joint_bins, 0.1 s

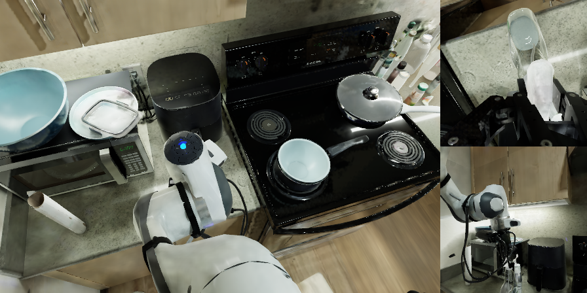R joints -4 -16 -5 -148 -6 143 23, 464 -79 266, 18 -7 -98, 45 89 1, 32. Camera 146 -1 1007, 48 -23 -84, -43 -90 0

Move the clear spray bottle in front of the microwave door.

131 129 132 129 129 128 133 0
